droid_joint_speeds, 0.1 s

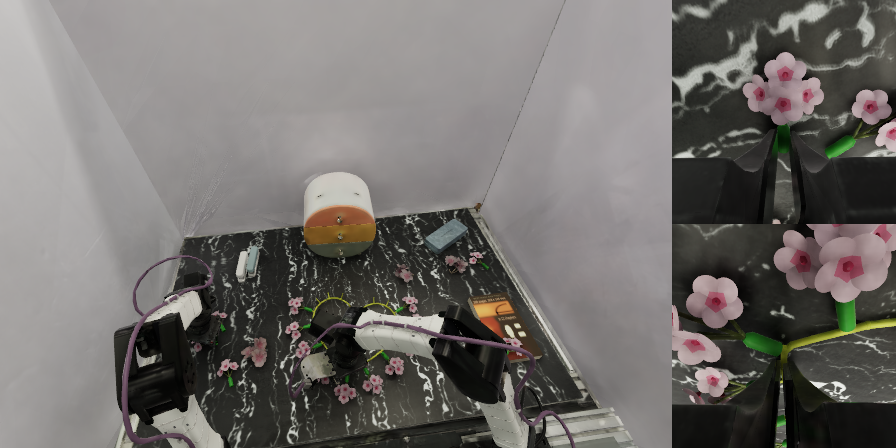R joints 56 119 84 -50 -7 -54, 221 9 14, -5 12 -99, 93 37 0, 5. L joints 14 107 66 -40 -18 -65, 331 404 17, 7 34 -94, 98 -19 1, 9. Camera -93 58 892, 69 -4 -72, -8 -100 -3

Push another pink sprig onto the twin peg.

[0.00, 0.03, 0.05, -0.03, 0.00, 0.02, 1.00, -0.03, 0.01, 0.02, -0.02, -0.04, 0.01, 1.00]
